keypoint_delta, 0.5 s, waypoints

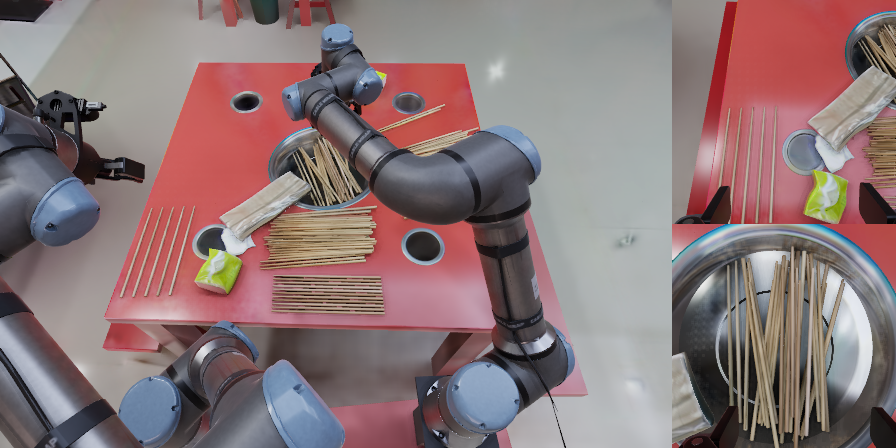R -18 827 871, -3 100 8, 94 0 35, 87. L -425 569 477, -1 88 47, 100 0 2, 88. Camera 989, -2 84 54, 100 2 0

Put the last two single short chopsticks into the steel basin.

R516422455488498521497498524 L500500500504500500495500500
